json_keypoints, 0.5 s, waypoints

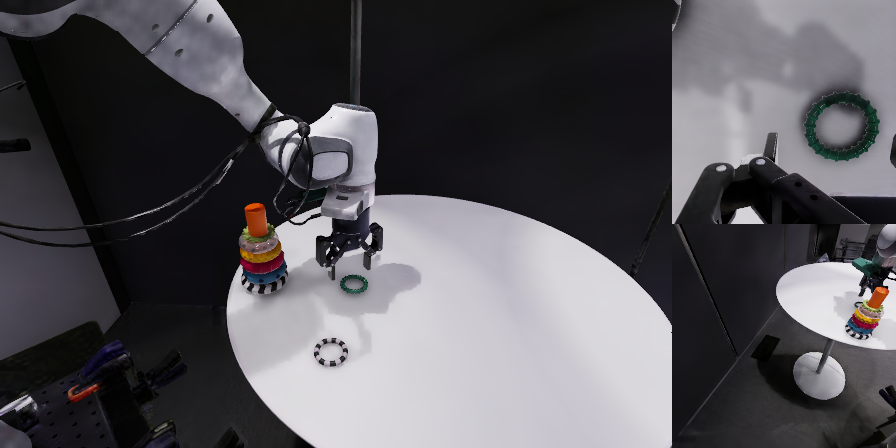R 624 -70 42, -2 1 -100, 95 -31 -2, 82. Camera 190 -492 494, 60 64 -48, 72 -69 -2
{"arm": {"points": [626.7, -71.8, 162.1, 575.7, -54.5, 43.4, 672.4, -86.1, 40.8]}}

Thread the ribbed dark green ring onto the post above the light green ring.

{"arm": {"points": [635.1, -74.5, 151.6, 587.4, -58.5, 31.5, 683.6, -89.5, 31.7]}}
